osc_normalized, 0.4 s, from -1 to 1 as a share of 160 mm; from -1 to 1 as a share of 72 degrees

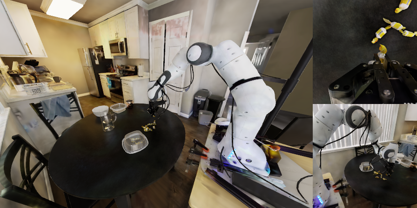R 643 -97 65, 1 -1 -100, 37 93 0, 13. Camera 137 582 573, 51 -75 -41, -82 -57 1

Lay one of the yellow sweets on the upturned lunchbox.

[-0.149, 0.546, 0.135, 0.000, -0.001, 0.000, 1.00]
